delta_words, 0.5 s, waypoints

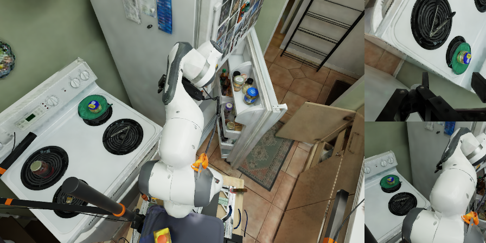R -84 748 601, -61 79 -2, -79 -61 -1, 62. Camera 1138, 0 86 51, 100 0 0

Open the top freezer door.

R right 72 up 35 near 42 tipaway 8 cw 1 tipright 1
